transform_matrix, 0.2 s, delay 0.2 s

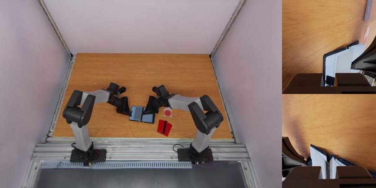R 248 -16 26, 9 67 -74, -13 -72 -68, 1. L 243 75 14, -10 -73 -67, -7 -67 74, 0. Camera -141 14 947, 50 -1 -86, -1 -100 1
right matrix: 0.988 -0.126 0.094 0.248 -0.156 -0.725 0.671 -0.016 -0.017 -0.677 -0.736 0.026; gripper: 0.001
left matrix: 0.992 -0.067 -0.104 0.243 -0.121 -0.670 -0.733 0.075 -0.020 0.740 -0.673 0.014; gripper: 0.000

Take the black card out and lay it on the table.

right matrix: 0.989 -0.121 0.087 0.249 -0.148 -0.726 0.672 -0.015 -0.018 -0.677 -0.736 0.026; gripper: 0.015
left matrix: 0.994 -0.066 -0.092 0.243 -0.112 -0.689 -0.716 0.079 -0.016 0.721 -0.692 0.010
